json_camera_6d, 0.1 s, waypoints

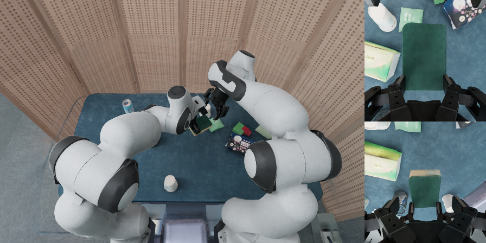R 134 -45 1055, -36 66 66, 50 73 -46, 85. L 56 27 1084, 23 41 88, 50 72 -47, 56. Camera 1145, -1 -53 -85
{"right": {"position": [0.134, -0.045, 1.055], "rotation": [0.789, -0.161, 0.593, 0.499, 0.732, -0.464], "gripper": 0.085}, "left": {"position": [0.056, 0.027, 1.084], "rotation": [0.831, -0.554, 0.040, 0.505, 0.723, -0.472], "gripper": 0.056}}

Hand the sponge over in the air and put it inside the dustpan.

{"right": {"position": [0.134, -0.045, 1.055], "rotation": [0.787, -0.160, 0.595, 0.502, 0.728, -0.467], "gripper": 0.085}, "left": {"position": [0.055, 0.027, 1.082], "rotation": [0.837, -0.546, 0.035, 0.496, 0.731, -0.469], "gripper": 0.016}}
